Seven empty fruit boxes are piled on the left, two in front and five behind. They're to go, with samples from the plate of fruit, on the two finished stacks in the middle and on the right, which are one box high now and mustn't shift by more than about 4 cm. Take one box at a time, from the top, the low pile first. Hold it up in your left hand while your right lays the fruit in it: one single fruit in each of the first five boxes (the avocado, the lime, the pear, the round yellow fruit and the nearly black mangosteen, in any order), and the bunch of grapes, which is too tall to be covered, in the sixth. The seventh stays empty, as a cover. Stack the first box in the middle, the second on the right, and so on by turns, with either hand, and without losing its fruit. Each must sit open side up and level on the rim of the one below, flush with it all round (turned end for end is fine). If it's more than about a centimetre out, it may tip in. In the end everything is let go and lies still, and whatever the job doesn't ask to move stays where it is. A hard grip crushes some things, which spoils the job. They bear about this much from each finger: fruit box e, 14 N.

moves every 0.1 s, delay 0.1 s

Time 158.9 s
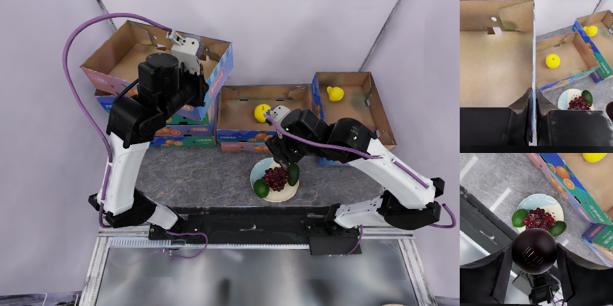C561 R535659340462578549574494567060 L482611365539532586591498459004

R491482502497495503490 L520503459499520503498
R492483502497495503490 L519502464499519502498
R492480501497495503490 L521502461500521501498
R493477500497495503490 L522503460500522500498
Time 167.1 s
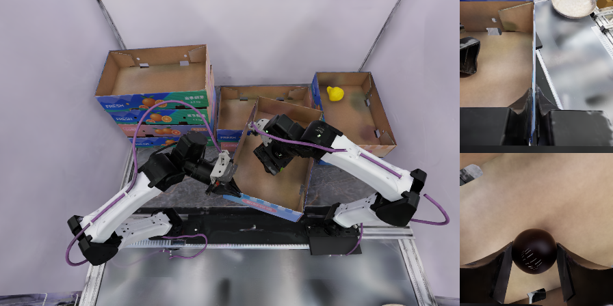C561 R530679339464588530568502573068 L504662305589534468467497406004

R503449502503501504500 L501498501
R505436505504501505500 L501498501
R511439506503500503500
R520458515502497501468
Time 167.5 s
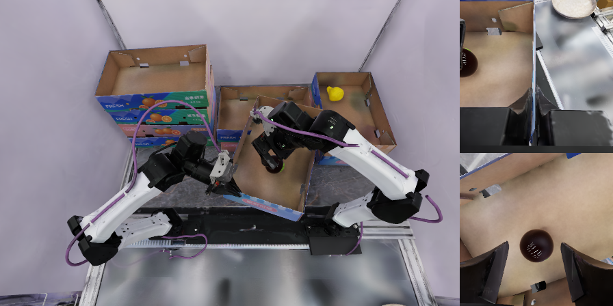C561 R527664342457583536569504573078 L504662306589533468467498406004

R525474524501494500468
R527485528501492500477
R524489531503488502500
R518489532505485505500
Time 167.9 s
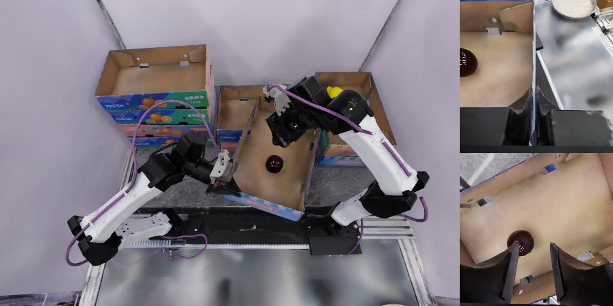C561 R534654351455580538570505571046 L504662306589533468467498406004

R517489534506483507500
R509488526506484507500
R505488528508483508500
R505489530509482509500
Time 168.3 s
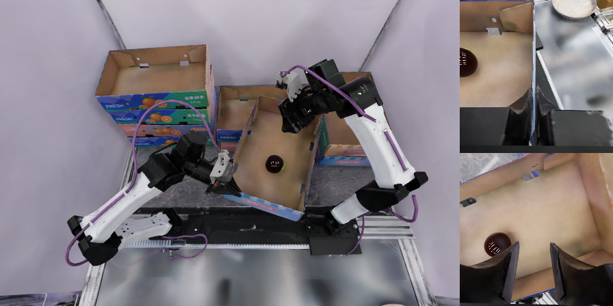C561 R541654362449578536564507576046 L504662306589533468467498406004

R508489536509482511500
R508489531509485509500
R505490531509484509500
R505490530509483509500
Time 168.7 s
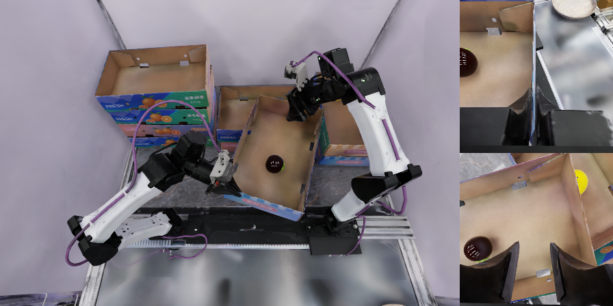C561 R545654374440573534556508582046 L504662306589533468467498406004

R508489536510483511500
R509492528508487508500
R508496525506486508500
R506495524507485508500
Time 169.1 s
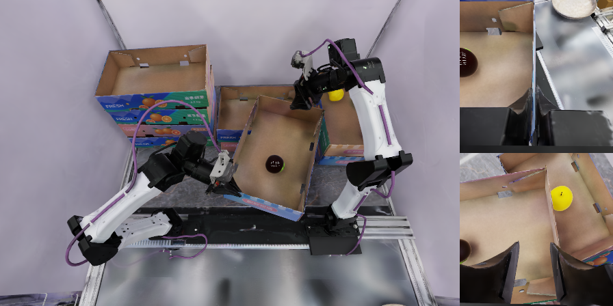C561 R548654386432566532548507587046 L504662306589533468467498406004

R507494524506486508500
R507507517503489505500
R502515507501490502500
R495524496499492500500
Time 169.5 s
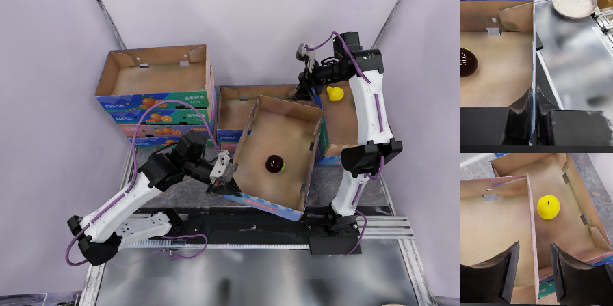C561 R551655396427562530541504591046 L504662306589533469467498406004

R493527495499494498500
R493525496500495498500
R495508497505496498500
R495499496507496498500
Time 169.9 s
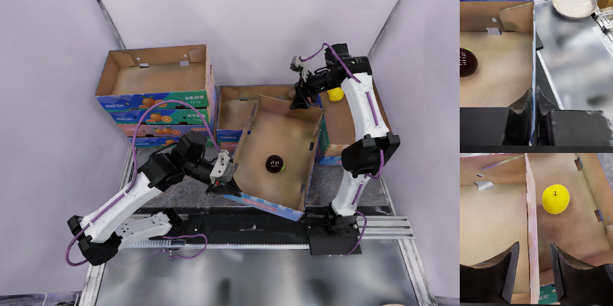C561 R550668397427565522538511592046 L504662306589533469467498406004

R496497495507497498500
R496499494506497498500
R497501494505498498500
R497500495504498498500
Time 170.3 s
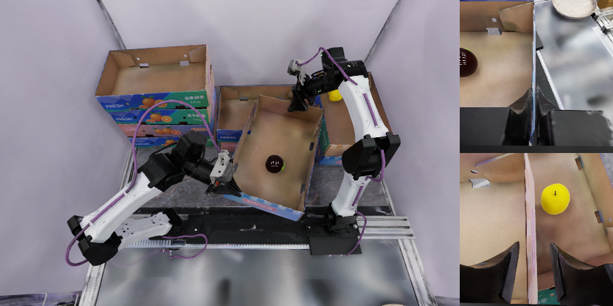C561 R550671397428566522537509593046 L504662306589533469467498406004

R498499495504498498500
R497497495504498498500
R497499494503498498500
R498496493503498498500
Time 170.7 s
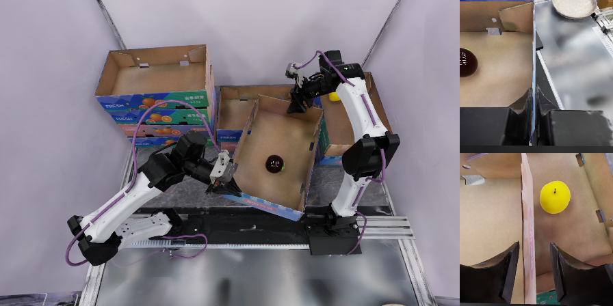C561 R549674397429567523537508593046 L504662306589533469467498406004

R498493493504498499500
R499492492503498499500
R499491492503498499500
R499491492503498499500
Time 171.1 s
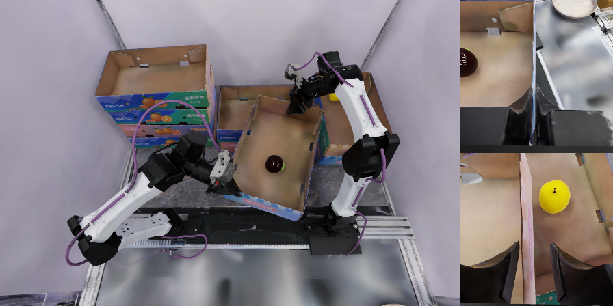C561 R549675398430568523537507593046 L504662306589533469467498405004

R498491492503498499500
R498492492502498500500
R499494494
R501499496
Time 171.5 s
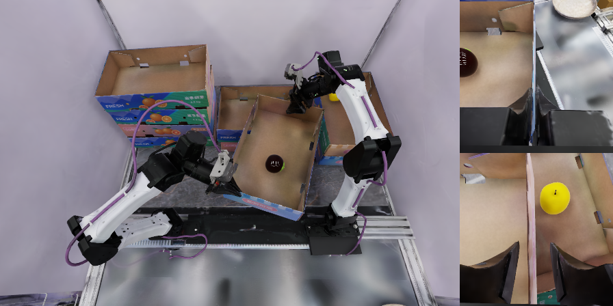C561 R548673397430567524536504593046 L504661306589533469467498405004

R501503498
R500503498
R500503499
R500502500
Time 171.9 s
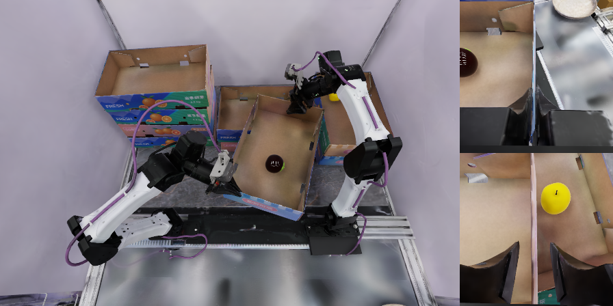C561 R549672396430567524535503593046 L504661306589533469467498405004

R500502500
hold
R500502501
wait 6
R499501501500499500460
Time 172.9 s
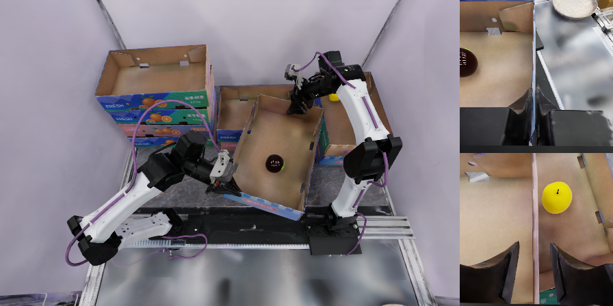C561 R549673395430568523535504593046 L504661306589533469467498405004

R499501501500500500460
R499501501500500500467
R498501499
R498500499 L500497501500500500540
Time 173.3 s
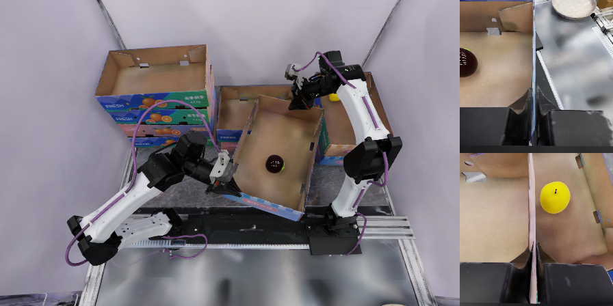C561 R549673396430568524535503593004 L504661305589533468467498406004

R498500499 L500494501500500501540
R498500499 L498480500499500502536
R498498498 L495472496494499505506
R499497497 L492475494491499507500
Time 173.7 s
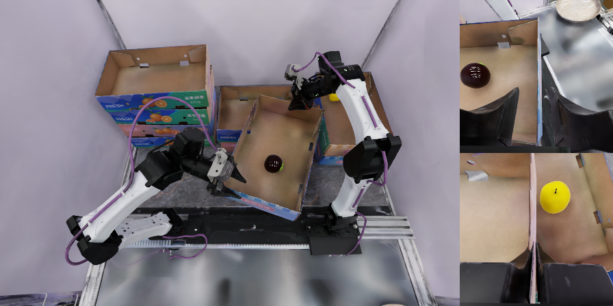C561 R549674396430568524535503594004 L506654307591529470466510406044

R499497498 L483481493488497510500
R500497498 L475486492486496513500
R500497498 L475495493485496513500
R505493499499504501497 L471495494485495513500
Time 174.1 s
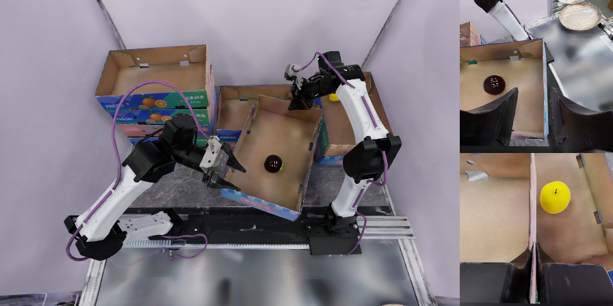C561 R549674396430568524535503594004 L504639308592527472468515407046

R509489501500507501497 L467497494483494514500
R510489501500507501497 L471499494484495513500
R516488502501510501497 L468500496483493512490
R521486503502513501497 L466505500481491513490
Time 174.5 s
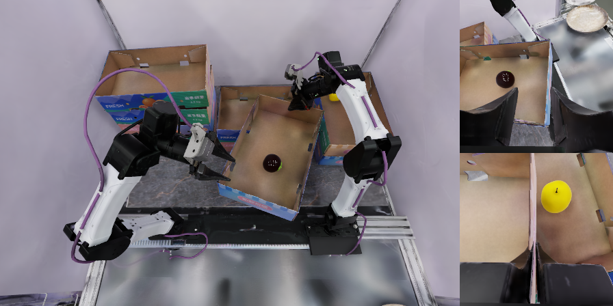C561 R549674396430568523537506593004 L498630311594527479474517405045

R529484504503517501497 L467505513480485512493
R533482506504520500497 L471507519480482510500
R535482508505521499497 L476513519478481509500
R536483509505522499497 L478512519479480507500
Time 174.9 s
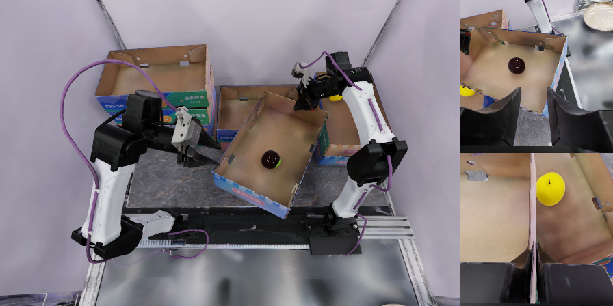C561 R555672396433568531548508587004 L490627321595530495490515402036

R537486510504523499497 L481510521480479505500
R538487511504524499497 L482509523481476504500
R538487511504525498497 L485512529481474504500
R538487511505525498497 L487513537482471503500
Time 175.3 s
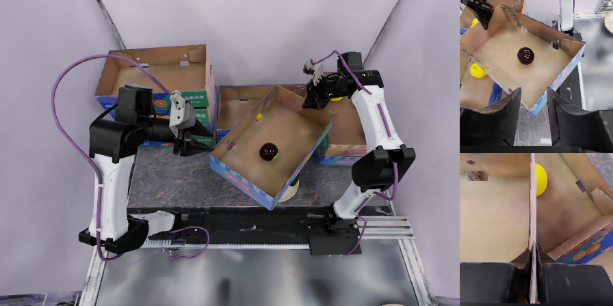C561 R564670396440568542564508577004 L485626331594531511508512401036

R537487512505525498497 L487516542482469502500
R537486513506525498497 L487520546481467502500
R530487512506519499497 L489519535482473501500
R529487513507519499497 L489520537483473501500
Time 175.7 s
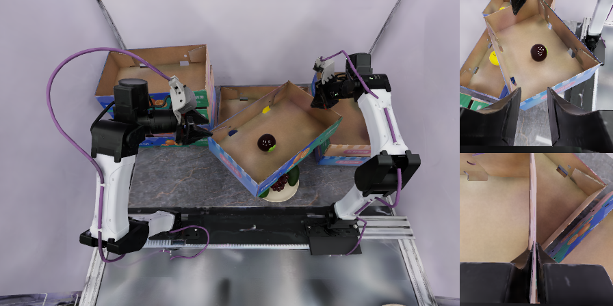C561 R572670397450570552577508563004 L483625342590532531530510405036

R529487514507519498497 L489522541483472500500
R526486514507517498497 L490523534483476500500
R527485514508518498497 L490525538483475500500
R528485514508519498497 L491526542483474500500
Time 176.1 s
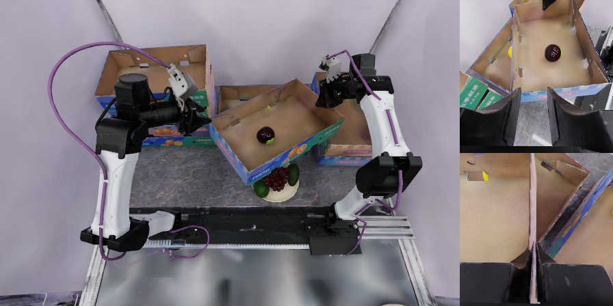C561 R577671398458571557585509552004 L481625353582531548548509413036

R525485512508517498497 L492526536484477500500
R525484514508518498497 L491528540484475500500
R524483515509519497497 L489528542485473499500
R522484514509517497497 L490527536485475499500
